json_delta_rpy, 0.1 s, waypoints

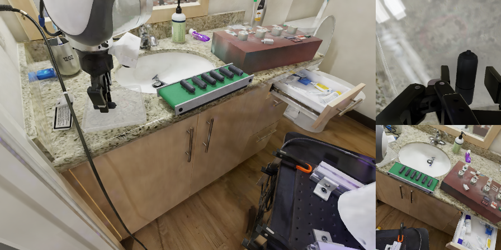R -40 699 20, -5 7 -100, -83 -56 0, 42. Camera -309 314 354, 65 30 -70, 45 -89 4

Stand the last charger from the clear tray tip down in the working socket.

{"arm": {"position": {"x": 0.1, "y": 0.1, "z": 1.2}, "rotation": {"roll": -0.5, "pitch": -0.1, "yaw": -0.7}}}
